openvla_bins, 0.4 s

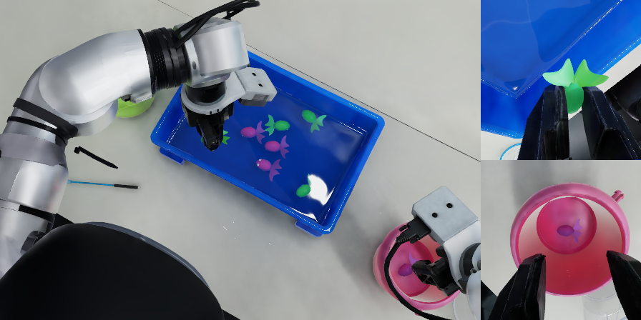R 248 127 602, -9 13 99, 85 -50 14, 47. L -43 -28 661, 0 56 83, 37 77 -52, 14. Camera 744, 0 -24 -97

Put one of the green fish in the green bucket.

129 128 128 129 130 127 152 128 128 128 128 128 128 29
